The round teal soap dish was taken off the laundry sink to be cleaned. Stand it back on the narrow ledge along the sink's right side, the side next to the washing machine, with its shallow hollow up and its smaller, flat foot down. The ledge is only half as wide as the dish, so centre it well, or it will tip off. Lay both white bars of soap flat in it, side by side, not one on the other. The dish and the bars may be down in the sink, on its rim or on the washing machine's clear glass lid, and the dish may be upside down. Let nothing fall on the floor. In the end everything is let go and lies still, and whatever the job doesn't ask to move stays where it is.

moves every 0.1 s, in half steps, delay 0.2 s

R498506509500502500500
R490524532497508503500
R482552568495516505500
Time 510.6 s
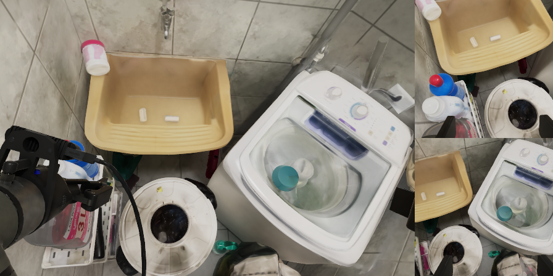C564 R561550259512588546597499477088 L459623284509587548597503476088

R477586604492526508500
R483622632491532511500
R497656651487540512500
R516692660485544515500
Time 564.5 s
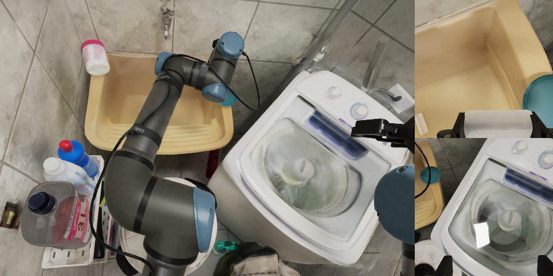C564 R607606306508591540598500480088 L534699408498594534596511475067

L640556502498506484490
L678572498496508480490
L619552493498506486490
L536520496
L499506498
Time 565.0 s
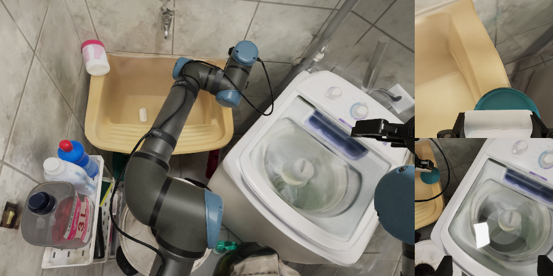C564 R607606306508591540598500480088 L557707408508594533596502471067

L500500500
hold
hold
hold
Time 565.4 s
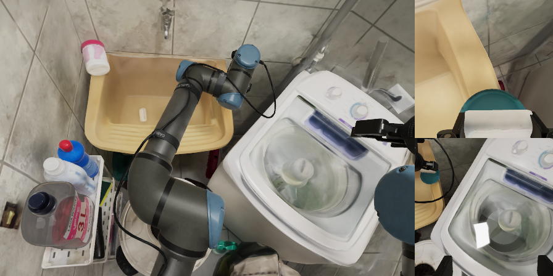C564 R607606306508591540598500480088 L557708408508594533596502471067

L500504500
hold
hold
hold
hold
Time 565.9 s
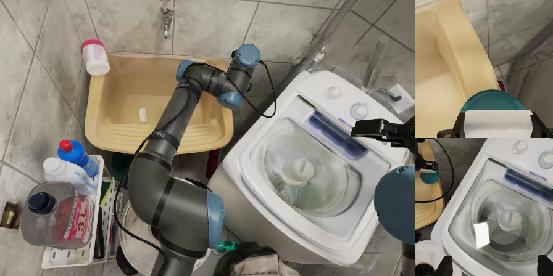C564 R607606306508591540598500480088 L557708408508594533596502471067

L499506502
L499510504
L500514506
L500512506
L500512506
L500510506
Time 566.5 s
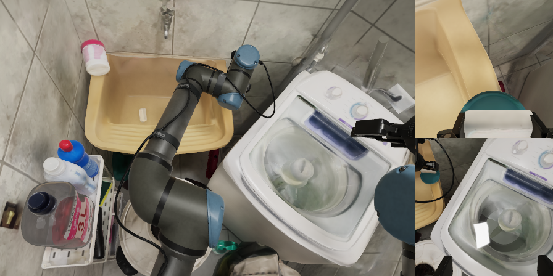C564 R607606306508591540598500480088 L557710408508594533596502471067

L500510506
L499508504
L499508502
L498508501
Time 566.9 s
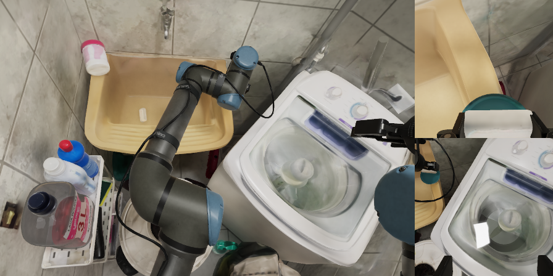C564 R607606306508591540598500480088 L557712409508594533596502472067

L500508500
L500506500
L500504500
L500506500
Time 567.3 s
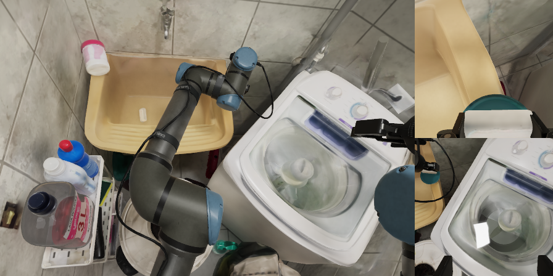C564 R607606306508591540598500480088 L557713409508594533596502472067

L500508500
L500506500
L500506500
L500506500
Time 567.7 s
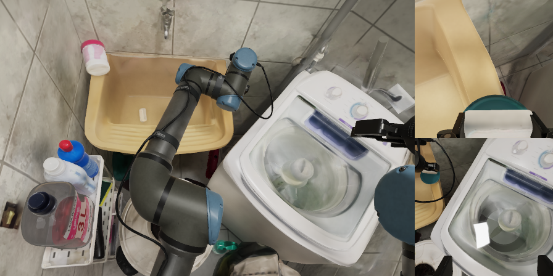C564 R607606306508591540598500480088 L557714409508594533596502472067

L500504500
L500506500
L500506500
L500506500
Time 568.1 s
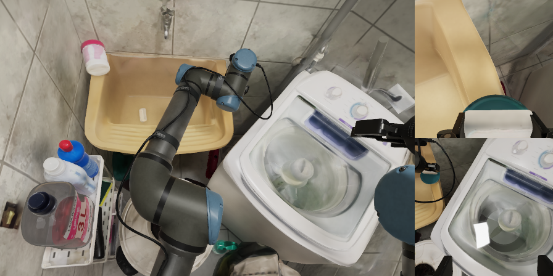C564 R607606306508591540598500480088 L557715409508594533596502472067

L500504500
L500504500
hold
hold
